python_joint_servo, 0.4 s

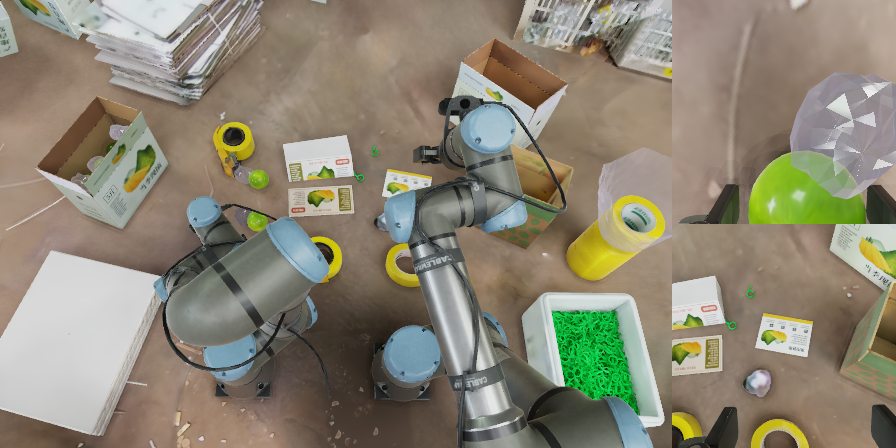R joints -74 -55 -112 -79 83 14, 371 -266 421, 46 -1 -89, 0 -100 1, 87. L joints -50 -82 -152 -37 91 6, 290 275 16, 1 0 -100, 56 -83 0, 80. Camera -231 -43 1269, 46 1 -89, 1 -100 -1
right.servo_j([-1.289, -0.955, -1.953, -1.371, 1.457, 0.249])
right.gripper.move(0.087)
left.servo_j([-0.869, -1.434, -2.652, -0.647, 1.585, 0.103])
left.gripper.move(0.080)

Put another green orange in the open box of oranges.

right.gripper.move(0.088)
left.servo_j([-0.871, -1.429, -2.647, -0.660, 1.587, 0.101])
left.gripper.move(0.020)
